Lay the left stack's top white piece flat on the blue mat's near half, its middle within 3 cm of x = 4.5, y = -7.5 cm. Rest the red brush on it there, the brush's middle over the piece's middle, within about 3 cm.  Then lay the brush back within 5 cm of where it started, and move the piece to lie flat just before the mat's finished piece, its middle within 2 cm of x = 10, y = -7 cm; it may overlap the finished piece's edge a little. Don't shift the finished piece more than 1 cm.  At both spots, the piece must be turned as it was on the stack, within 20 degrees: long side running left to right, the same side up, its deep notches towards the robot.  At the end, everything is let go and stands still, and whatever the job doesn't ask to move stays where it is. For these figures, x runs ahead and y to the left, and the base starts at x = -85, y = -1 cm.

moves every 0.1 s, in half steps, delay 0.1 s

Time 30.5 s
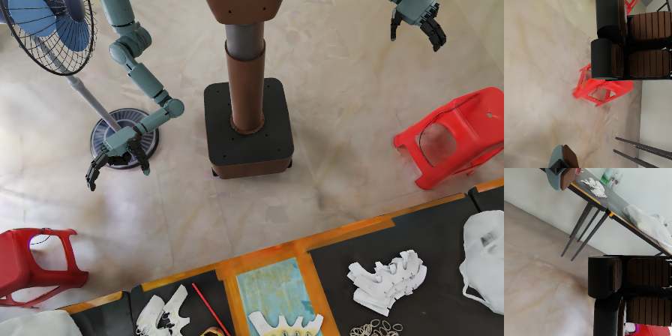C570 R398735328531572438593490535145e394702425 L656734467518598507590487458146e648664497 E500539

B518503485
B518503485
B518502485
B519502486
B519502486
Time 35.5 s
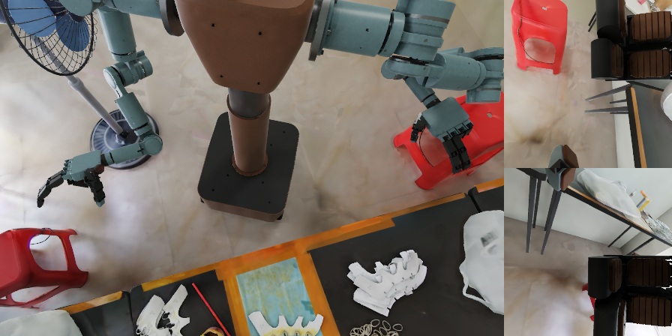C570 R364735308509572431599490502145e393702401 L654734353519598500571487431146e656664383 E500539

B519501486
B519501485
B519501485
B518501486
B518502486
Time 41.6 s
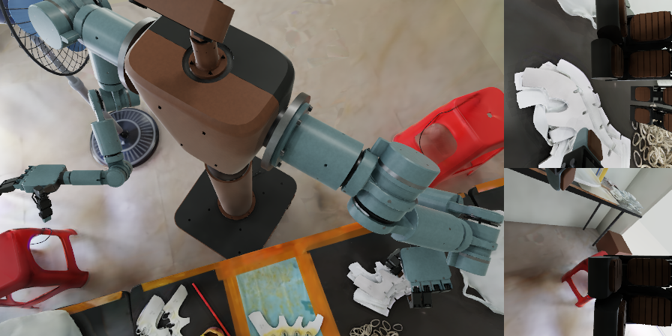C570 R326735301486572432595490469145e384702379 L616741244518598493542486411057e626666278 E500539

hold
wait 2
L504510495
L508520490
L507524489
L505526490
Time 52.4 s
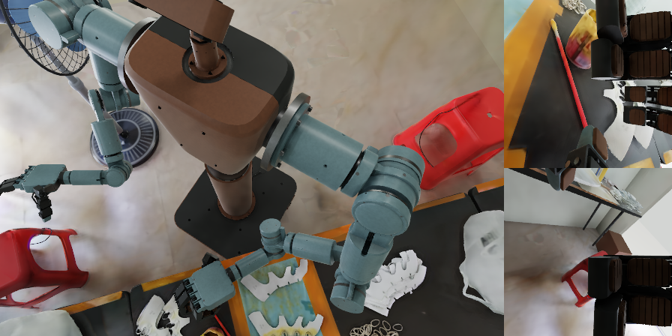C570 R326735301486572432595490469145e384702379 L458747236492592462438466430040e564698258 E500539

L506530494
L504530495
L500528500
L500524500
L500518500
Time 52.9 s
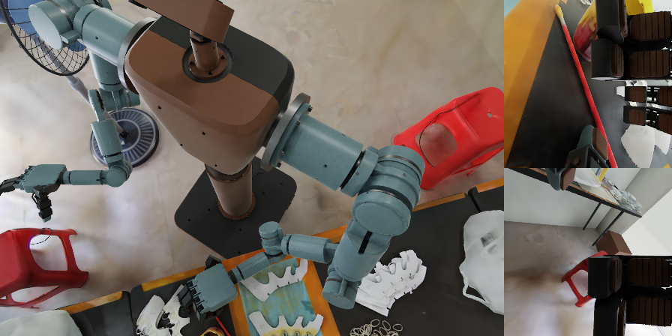C570 R326735301486572432595490469145e384702379 L459754235491592462437465430039e561699260 E500539

L500510500
hold
hold
hold
L500502500499502498485
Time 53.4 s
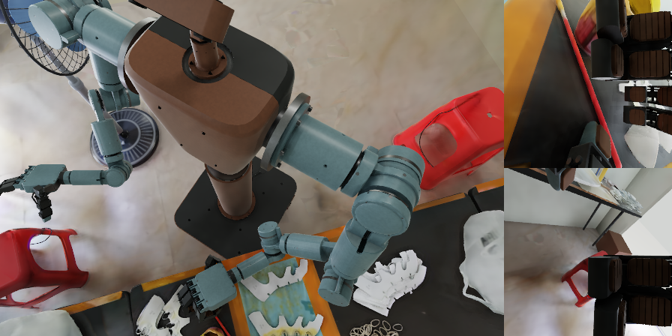C570 R326735301486572432595490469145e384702379 L458755235491592462437465430037e559699261 E500539

L500504500499502498485
L502504499500500500488
L500506500500500500494
L500508500500500500492
L500508500500500500495
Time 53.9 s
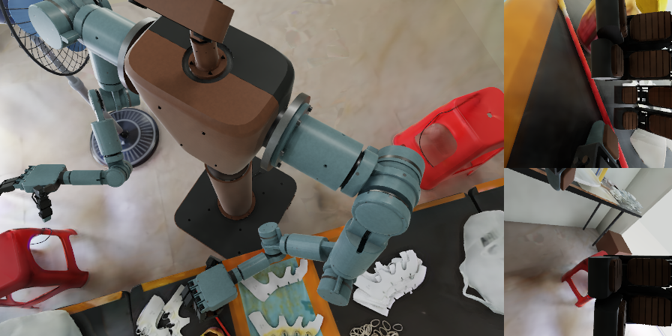C570 R326735301486572432595490469145e384702379 L459757235492592461437465431007e559699261 E500539

L500504500
L498498501
L504496510
L511494517
L515496528
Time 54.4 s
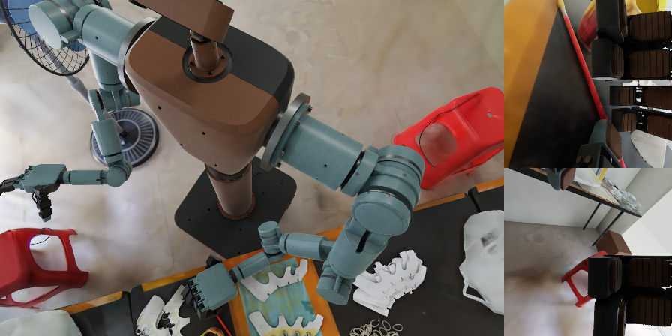C570 R326735301486572432595490469145e384702379 L459756236492592461437465431005e559699262 E500539

L519500533
L515502528
L512502523500502500500
L506498513499502498514
L502496503499502498514
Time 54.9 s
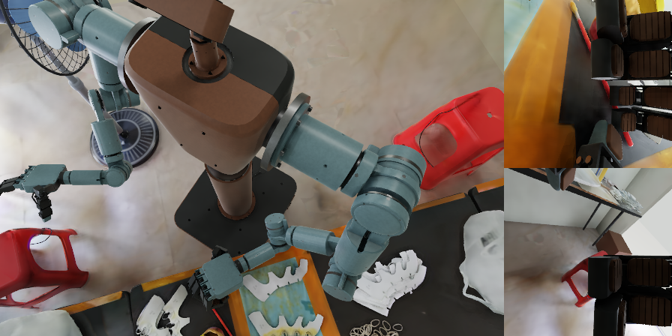C570 R326735301486572432595490469145e384702379 L463756243492592461436465431012e564700263 E500539

L500492500501500502519
L500488500500500500515
L510480486500500500512
L521474473500500500507
L533470455
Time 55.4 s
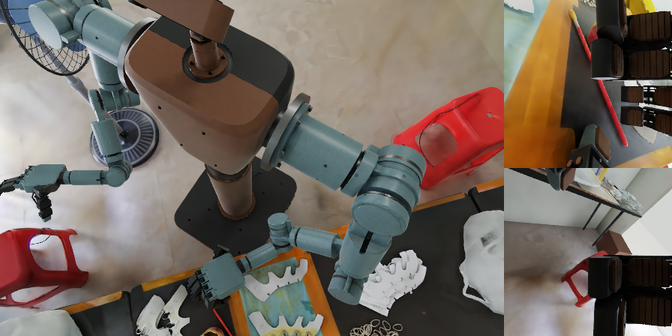C570 R326735301486572432595490469145e384702379 L465753242492592461436466431034e568699261 E500539

L542466443
L538474448
L528480461
L516490480
L504498495
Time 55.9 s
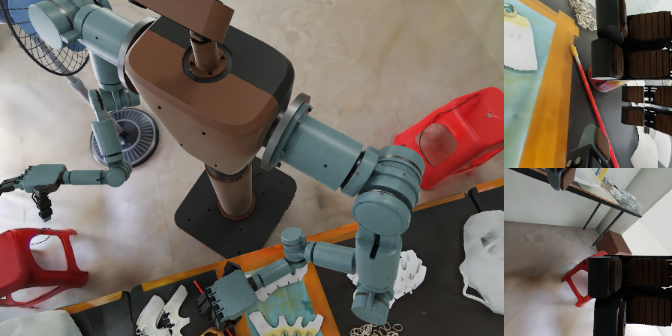C570 R326735301486572432595490469145e384702379 L474746230492592461436465431035e577693252 E500539

hold
hold
L489504512
L474508523503502501500
L468508527
L467510526
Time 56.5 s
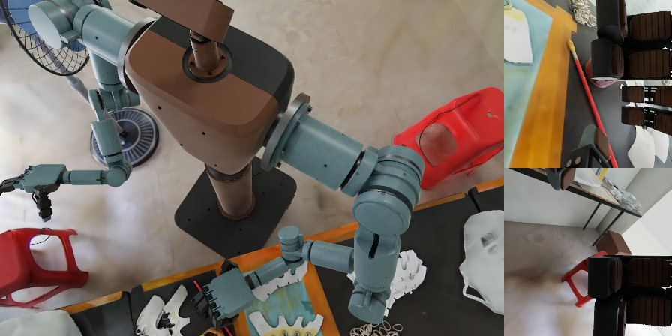C570 R326735301486572432595490469145e384702379 L470747232492592462436466432035e575694253 E500539

L465516520
L465520515501502502500
L469522510
L475524506
L486520504
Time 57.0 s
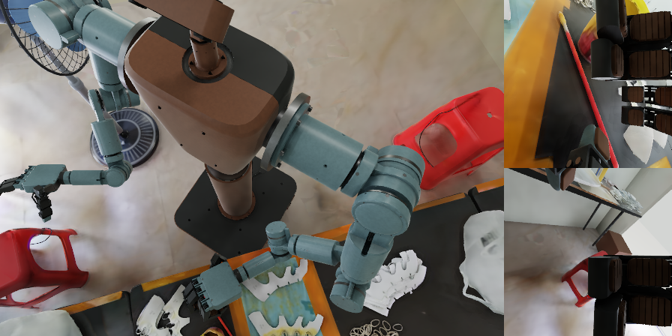C570 R326735301486572432595490469145e384702379 L461753237491592462435466432035e565698258 E500539

L497520502
L500516500499502498487
L500510500499502498488
L500508500500500500489
L500508500500500500493
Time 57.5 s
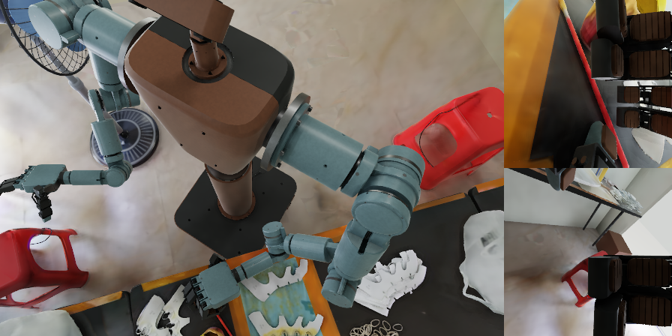C570 R326735301486572432595490469145e384702379 L461756237491592463435466432017e561699261 E500539

L500508500500500500493
L499508498500500500495
L500504500
hold
hold
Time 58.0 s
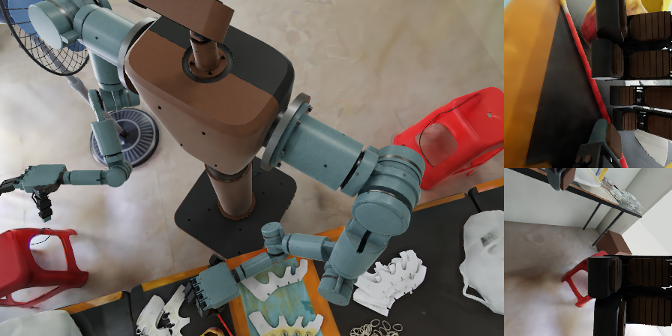C570 R326735301486572432595490469145e384702379 L460757237490592462435465432006e560699262 E500539

hold
L502500506
L506498513
L509498522500498500500
L513498528
L509500522500498500500
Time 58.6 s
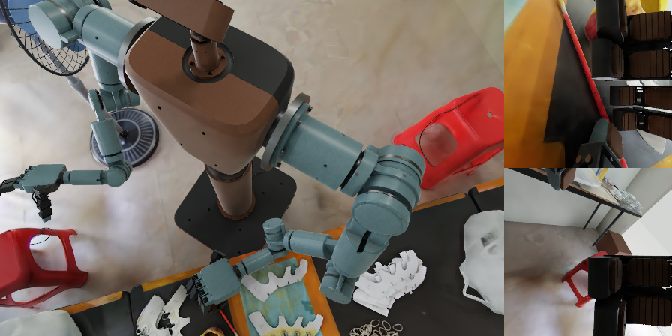C570 R326735301486572432595490469145e384702379 L462757240491592462436465432006e562700263 E500539

L506500517
L504500510
hold
hold
hold
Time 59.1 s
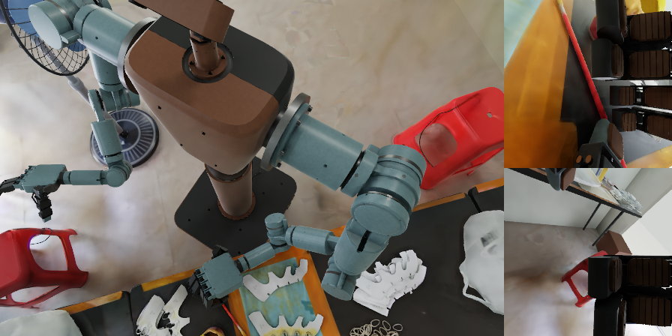C570 R326735301486572432595490469145e384702379 L463757243491592462436465431005e563700264 E500539

L500496500500500500515
L501492502500498500515
L500488500500498500520
L500484500501500502516
L510480486501500502512
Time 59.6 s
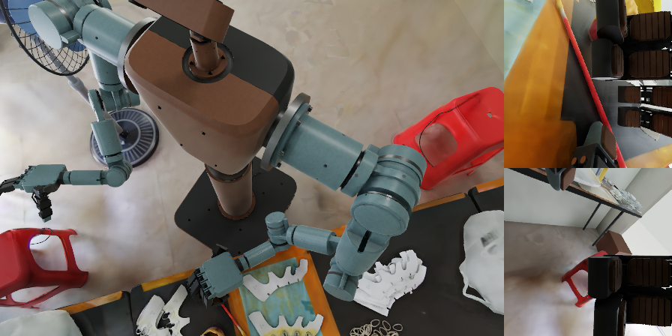C570 R326735301486572432595490469145e384702379 L463755243492592462436465431026e565700263 E500539

L522478472500500500507
L535476454
L545474443
L538480452
L530486462
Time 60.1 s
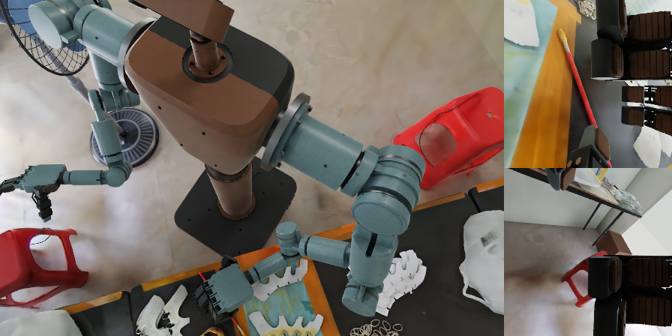C570 R326735301486572432595490469145e384702379 L473749232492592462437466431035e574696255 E500539

L516494480
L504498495
hold
hold
L499510498498498501500
L500520500497496499500
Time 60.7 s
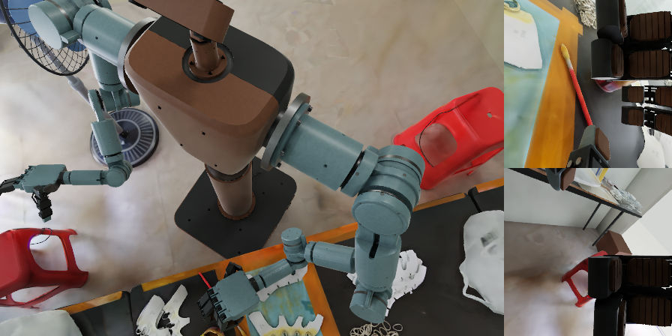C570 R326735301486572432595490469145e384702379 L474749229491592461437465431035e576694253 E500539

L501522502
L500524500
L500520500
L500516500
L500512500500498500487
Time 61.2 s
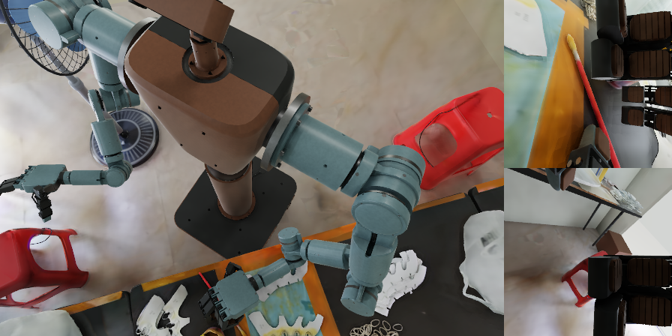C570 R326735301486572432595490469145e384702379 L474754230492592461438465430034e572696256 E500539

L500508500500498500488
L500508500500500500488
L500508500500500500492
L500506500500500500493
hold
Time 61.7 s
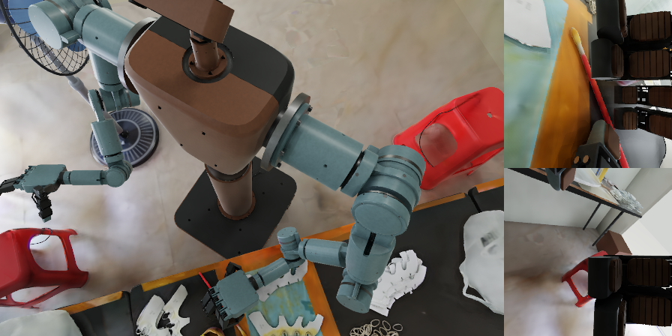C570 R326735301486572432595490469145e384702379 L474757230492592461438465430008e571697258 E500539

hold
hold
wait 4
L500494500
L500492500
L500482500
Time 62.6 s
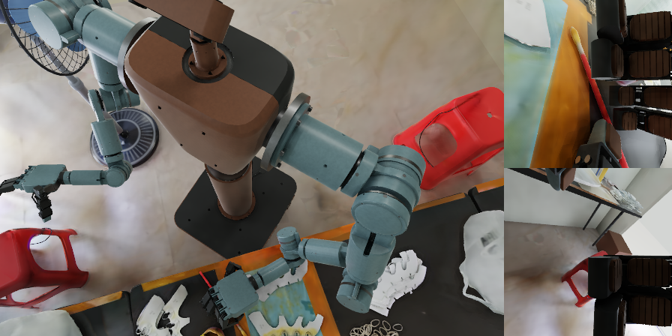C570 R326735301486572432595490469145e384702379 L474756230492592461438465430006e571697257 E500539

L500472500
L498462501
L500460500
L500478500
L502494499
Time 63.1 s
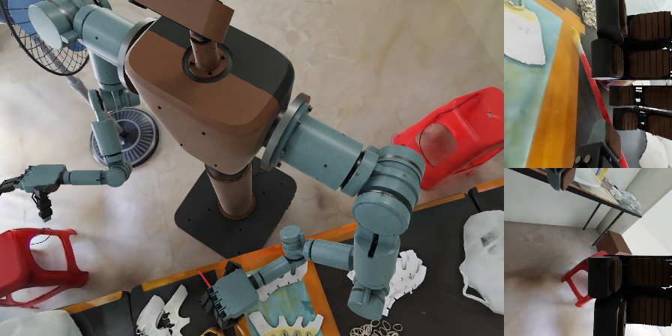C570 R326735301486572432595490469145e384702379 L474749231493592461438465430006e576694254 E500539

hold
hold
hold
L521500511502504499500
L543498520502510496500
L564498526503514493500
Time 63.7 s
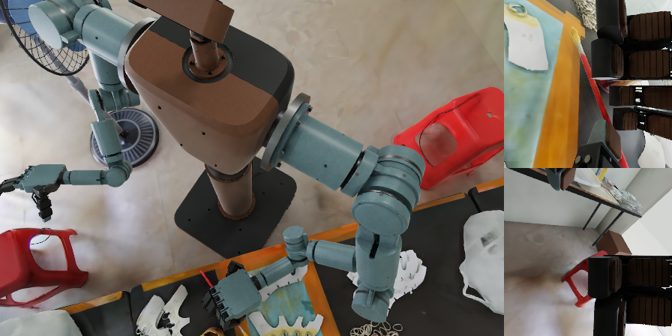C570 R326735301486572432595490469145e384702379 L477748231492592462436466431006e579693253 E500539

L573498530504516495500
L584500532505518492500
L591500535505520492500
L586502535505520492500
L585506534504520491500
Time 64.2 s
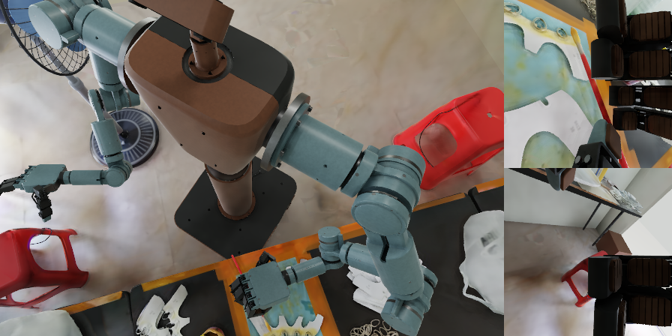C570 R326735301486572432595490469145e384702379 L498748241491594467423473442006e594682247 E500539

L573508530504516495500
L565512525502514496500
L547514518502510496500
L528514511501506497500
L515516505
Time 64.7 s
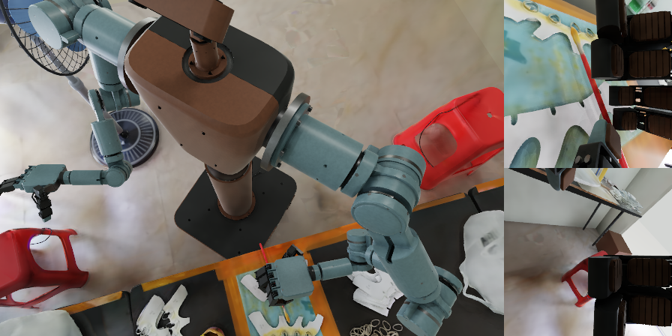C570 R326735301486572432595490469145e384702379 L515750248491596472415478452006e601676246 E500539

L504520502
L498516501
L498512501
L500506500500500500511
L500500500500500500511
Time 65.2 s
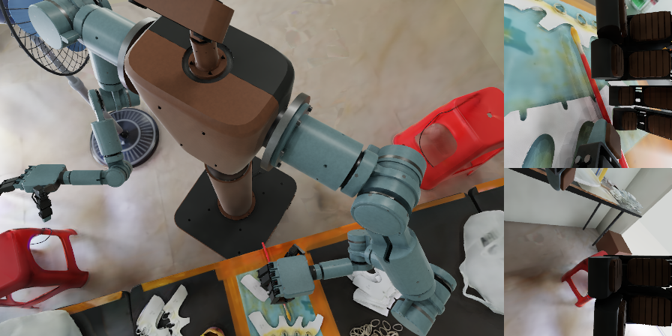C570 R326735301486572432595490469145e384702379 L516755249491596472415478453010e600678247 E500539

L500494500500500500516
L500492500500500500512
L500492500500500500515
L500492500500500500512
L500494500500500500505
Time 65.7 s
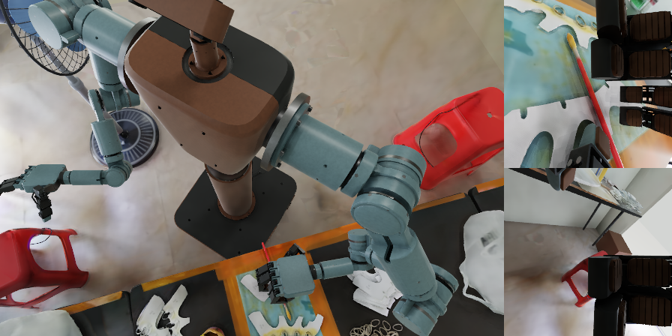C570 R326735301486572432595490469145e384702379 L516753249491596472415478453035e601677246 E500539

hold
hold
hold
L500488500
L500476500
L500474500
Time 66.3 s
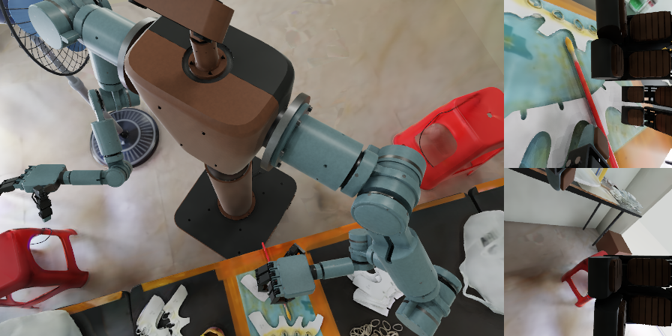C570 R326735301486572432595490469145e384702379 L516750249491596472415478453035e602675246 E500539

L500476500
L502488499
L500496500
hold
hold
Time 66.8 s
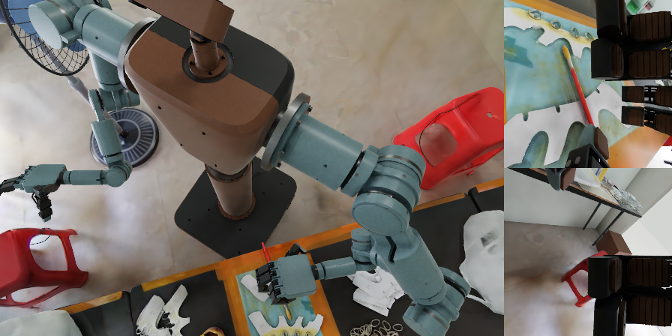C570 R326735301486572432595490469145e384702379 L516747249491596472415478453035e603672244 E500539

L508502479
L516506457
L521508444498502501500
L523508438
L517510449
L513512464
